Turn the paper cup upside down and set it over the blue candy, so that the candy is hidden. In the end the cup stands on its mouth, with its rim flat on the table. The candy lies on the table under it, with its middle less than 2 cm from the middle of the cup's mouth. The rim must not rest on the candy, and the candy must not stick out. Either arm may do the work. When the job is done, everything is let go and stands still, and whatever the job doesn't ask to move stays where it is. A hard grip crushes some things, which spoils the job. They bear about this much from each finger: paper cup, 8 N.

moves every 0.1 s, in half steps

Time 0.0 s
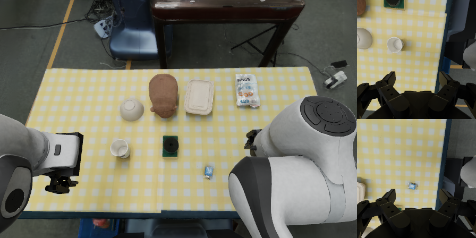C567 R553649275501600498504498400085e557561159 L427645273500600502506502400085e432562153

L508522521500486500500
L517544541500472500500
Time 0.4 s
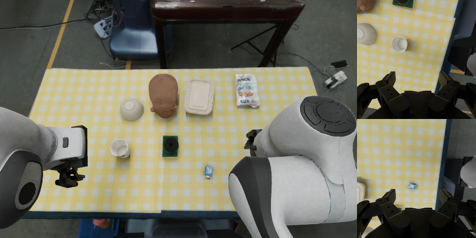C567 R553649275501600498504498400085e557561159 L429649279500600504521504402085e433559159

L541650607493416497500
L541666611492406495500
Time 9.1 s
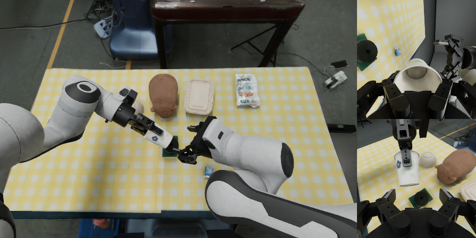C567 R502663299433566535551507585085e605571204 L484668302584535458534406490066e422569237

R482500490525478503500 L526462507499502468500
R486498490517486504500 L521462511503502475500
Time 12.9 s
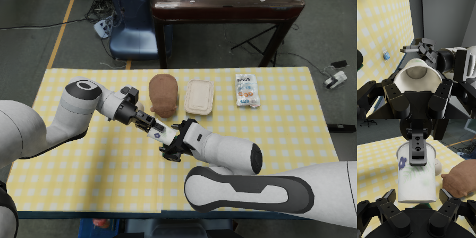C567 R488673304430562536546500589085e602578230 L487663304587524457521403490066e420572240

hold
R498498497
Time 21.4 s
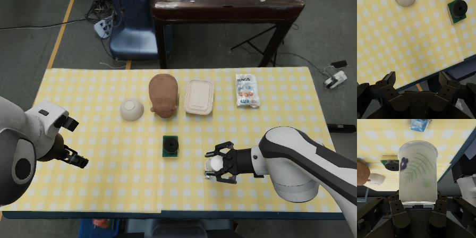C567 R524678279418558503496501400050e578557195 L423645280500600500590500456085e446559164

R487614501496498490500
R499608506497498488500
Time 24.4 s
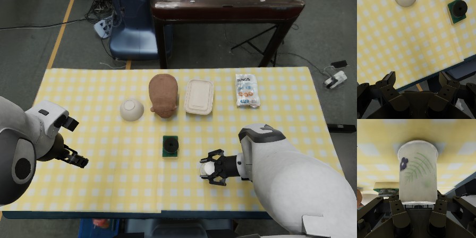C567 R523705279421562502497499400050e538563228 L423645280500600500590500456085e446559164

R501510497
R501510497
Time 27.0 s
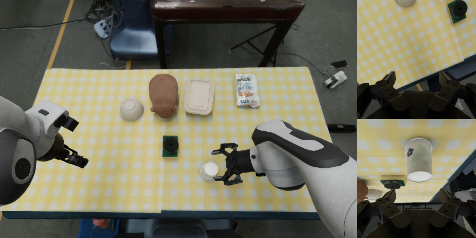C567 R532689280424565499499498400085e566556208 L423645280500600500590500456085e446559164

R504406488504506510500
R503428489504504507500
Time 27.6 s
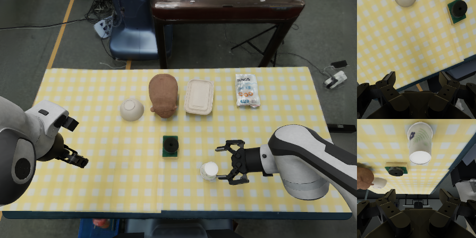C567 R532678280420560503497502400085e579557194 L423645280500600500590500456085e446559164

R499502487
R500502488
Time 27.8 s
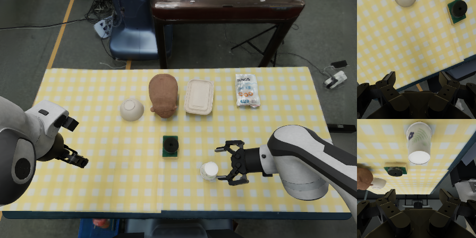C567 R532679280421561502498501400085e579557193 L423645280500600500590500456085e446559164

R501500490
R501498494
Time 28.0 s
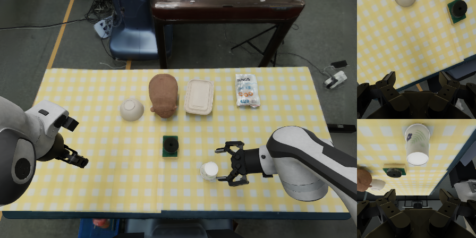C567 R532679279421562502498500400085e579557193 L423645280500600500590500456085e446559164

R501496497
hold
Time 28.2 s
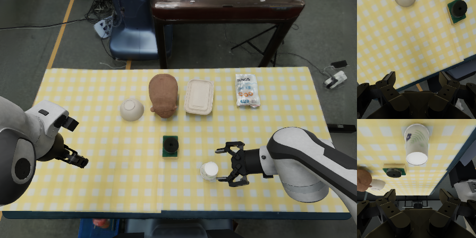C567 R533679279421562502497500400085e579557192 L423645280500600500590500456085e446559164

hold
hold
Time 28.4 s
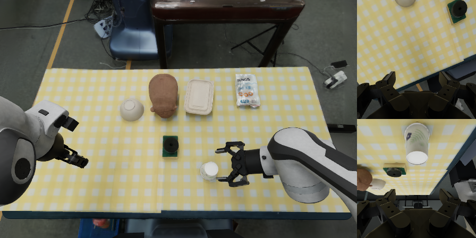C567 R532678279421561502497500400085e580557191 L423645280500600500590500456085e446559164

hold
hold
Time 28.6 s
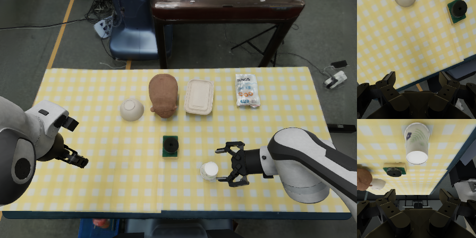C567 R532678279421561502497500400085e580557191 L423645280500600500590500456085e446559164

hold
hold
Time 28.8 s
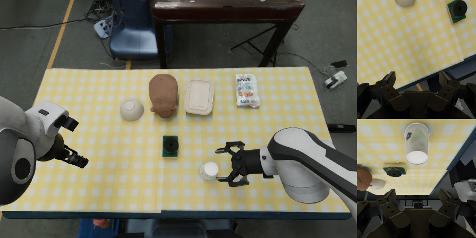C567 R532678279421561502497500400085e580557191 L423645280500600500590500456085e446559164

hold
hold
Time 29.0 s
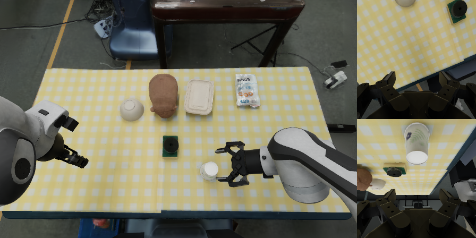C567 R532678279421561502497500400085e580557191 L423645280500600500590500456085e446559164

hold
hold
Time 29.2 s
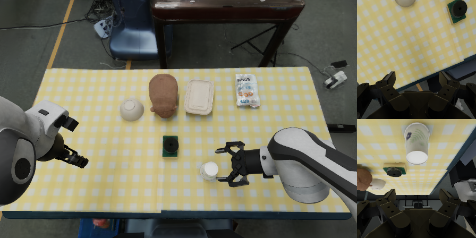C567 R532678279421561502497500400085e580557191 L423645280500600500590500456085e446559164

hold
hold
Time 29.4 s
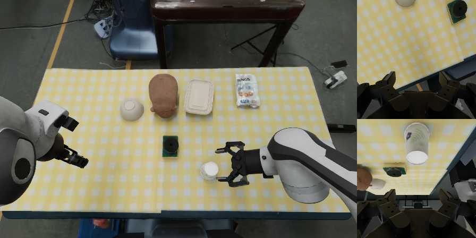C567 R532678279421561502497500400085e580557191 L423645280500600500590500456085e446559164

hold
hold
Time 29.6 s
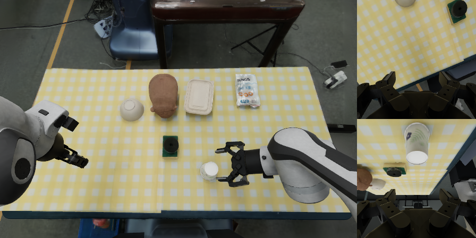C567 R532678279421561502497500400085e580557191 L423645280500600500590500456085e446559164

done
